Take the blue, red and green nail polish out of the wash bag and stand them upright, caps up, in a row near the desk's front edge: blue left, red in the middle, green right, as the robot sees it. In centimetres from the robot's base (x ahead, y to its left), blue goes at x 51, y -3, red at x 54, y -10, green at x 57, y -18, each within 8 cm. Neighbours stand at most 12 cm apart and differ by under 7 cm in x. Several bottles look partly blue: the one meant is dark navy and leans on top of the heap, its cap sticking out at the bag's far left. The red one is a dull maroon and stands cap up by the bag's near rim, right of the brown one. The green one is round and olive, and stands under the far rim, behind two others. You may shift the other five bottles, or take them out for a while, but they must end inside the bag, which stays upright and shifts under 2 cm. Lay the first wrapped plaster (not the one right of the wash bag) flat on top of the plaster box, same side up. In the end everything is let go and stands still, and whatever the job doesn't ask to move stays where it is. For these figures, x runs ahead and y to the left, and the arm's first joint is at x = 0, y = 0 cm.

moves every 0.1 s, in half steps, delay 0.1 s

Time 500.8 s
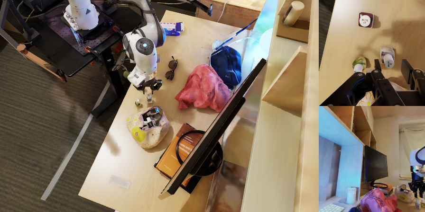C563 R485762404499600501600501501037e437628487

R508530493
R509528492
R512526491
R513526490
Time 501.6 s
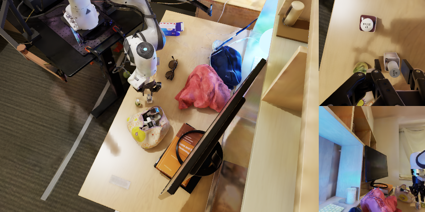C563 R484768405498600502600502500037e438631486

R513508490496496495500
R513506490498496496500
R509508492
R506506492
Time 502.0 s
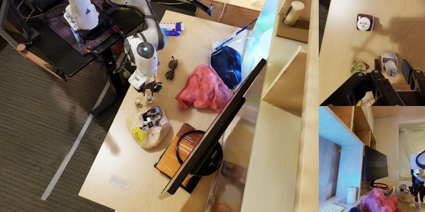C563 R485768404499600501600501500037e439631485

R500504493
R499502494
hold
hold
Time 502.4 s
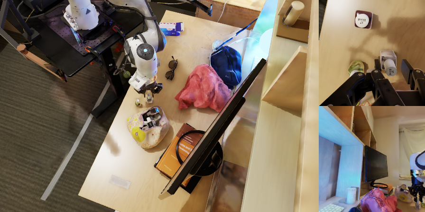C563 R486769403500600501600500501037e439632484

hold
R502498504
hold
hold
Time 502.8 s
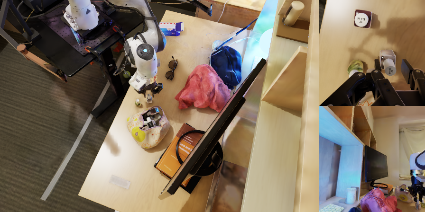C563 R486769403500600501600500502037e438632484

hold
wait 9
R498498503499502502472
R498498503499502502472
R498498503499502502476
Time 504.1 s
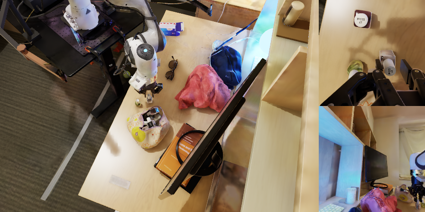C563 R486769403500600501600500502029e438632484

R496498502499502502486
R494498501499502502492
R494498501499502502492
R494500501500502500492
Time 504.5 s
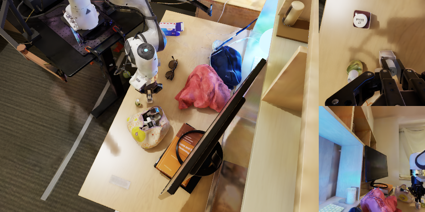C563 R486769403500600501600500502018e439632484

R496500502
hold
hold
hold
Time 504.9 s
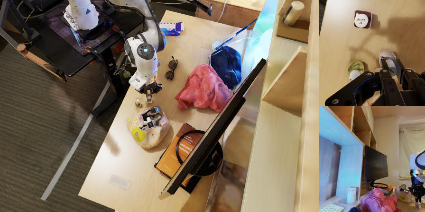C563 R486769403499600501600501501018e438631485

R499480502
R499462502
R499424494491492496490
R500392487483482492490
R499370482474472491490
R498360476471466489490
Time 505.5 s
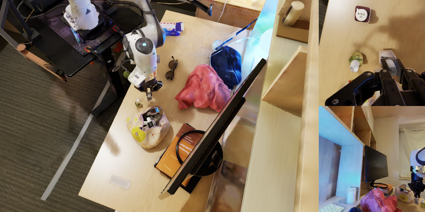C563 R487759401502600496600498503018e436627487

R494390471467462488490
R493422465467460488490
R490460463464460488490
R493484460464460488490
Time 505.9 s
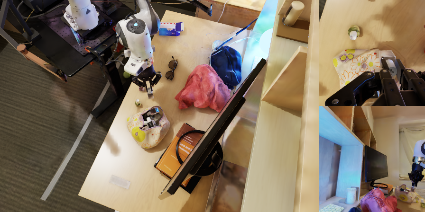C563 R487743396511598482598493519018e428618493

R495498454464460488490
R499502452465460487490
R502502447465460487490
R504504441464460485490
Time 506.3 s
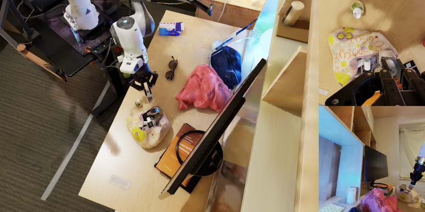C563 R486742390521592468593492537018e425617491

R505508439464460485490
R505512439465464487490
R504512448473472490490
R505514454480482493490
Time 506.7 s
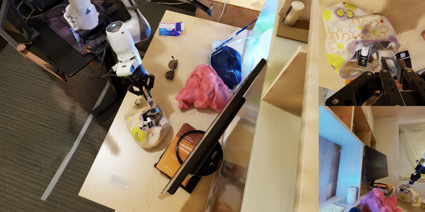C563 R486742384534585459584493554018e418619483

R510514460486488495490
R517512463490490497490
R520510463490492497490
R518508459491492498490
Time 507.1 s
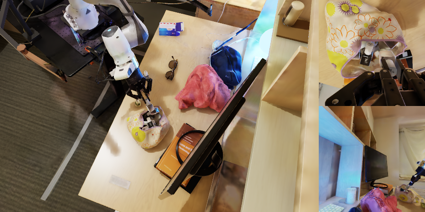C563 R485745382537582457582494557018e414622477

R515510456491494498490
R513510455492494497490
R511508458492494497490
R510504463492494497490
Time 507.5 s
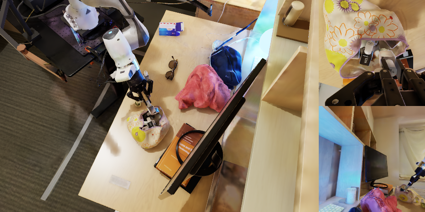C563 R486746380537582457581494558018e415624476

R509502467492494497490
R511498471492494497490
R513498472491494498490
R513498472491494498490
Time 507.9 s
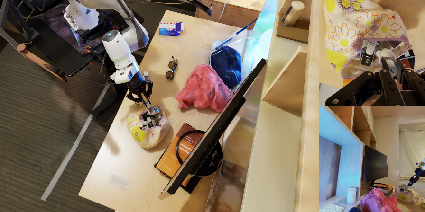C563 R486747379538582457581494559018e414625474

R510500477494496498490
R505502484
R503502490
R501500496
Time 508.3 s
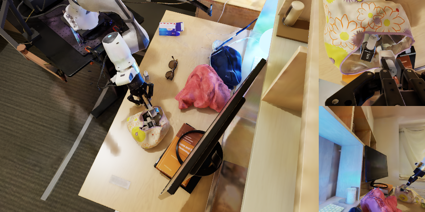C563 R487747376539580455580495560018e414627472

hold
R502498504
R501498506
R499498504
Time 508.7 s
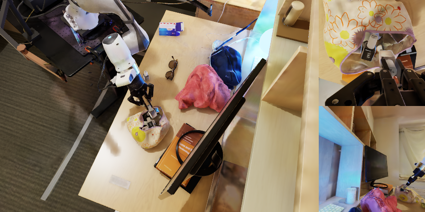C563 R487747375540580455579495561018e414627472

R498498503
R498498503
R498498503
R498498503
R498498503
R498498503
R498498503
R498498503
R498498503
R498498503
R498498503
R504512495
R510526490
R516538482
R525548474
R523542472
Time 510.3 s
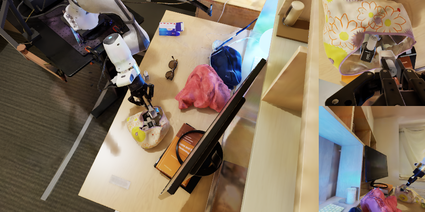C563 R488748375539580455579495561018e414628472

R525542466500504497490
R523540465
R519532467
R521530468
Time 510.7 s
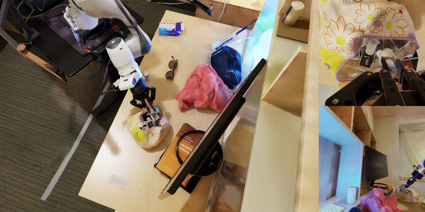C563 R490753374539581456579496561018e417631469

R520528470
R520528470
R519530472
R519530472
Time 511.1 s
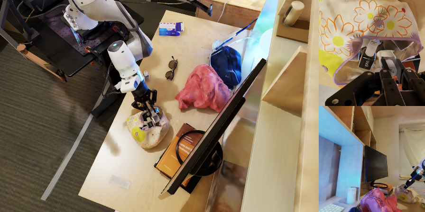C563 R491755372539581455579496561018e418634468

R519532472
R518528473
R515524476
R513518480
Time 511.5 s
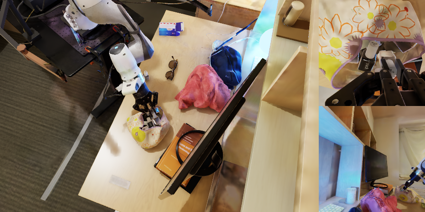C563 R492757371539580455579495561018e419636467

R510516483
R509514484
R508514486
R506510489
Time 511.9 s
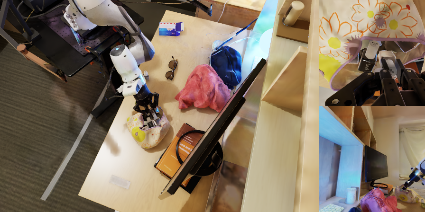C563 R493758369539580455580495560018e420638466

R505506494
hold
hold
R499496502
